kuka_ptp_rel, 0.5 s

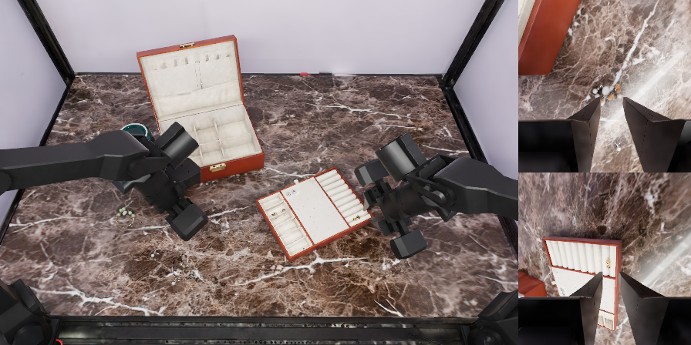R joints 37 78 45 -35 0 100, 236 -225 71, 29 23 -93, -84 -41 -37, 19. L joints -42 98 62 -43 2 3, 243 172 50, 12 -16 -98, -71 -70 3, 26. Camera -121 0 721, 58 1 -82, 2 -100 0

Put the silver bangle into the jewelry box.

L: PTP_REL {A1 -5.61, A2 -1.34, A3 -3.19, A4 -1.92, A5 -0.75, A6 24.38}
L: GRIP(26.3)
